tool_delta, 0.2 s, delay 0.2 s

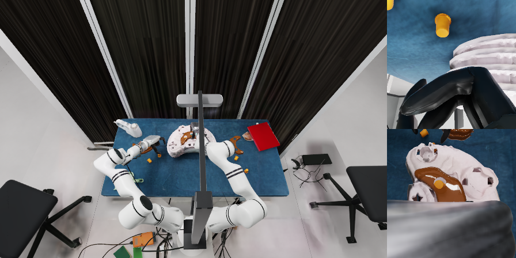R 10 1126 725, -49 87 -3, -7 0 100, 47, tips -16 90 124, -30 128 143, -35 81 101, -52 80 94, -58 82 63. L -188 1182 648, 64 73 -21, 31 0 95, 72, tips 12 79 137, 23 137 149, 29 81 92, 42 77 76, 60 72 74. Camera 1278, 2 83 56, 100 -2 0

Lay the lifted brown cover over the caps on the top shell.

R498501504500500500479t500500500i500500500 L500500500500500500508t500500500i500500500
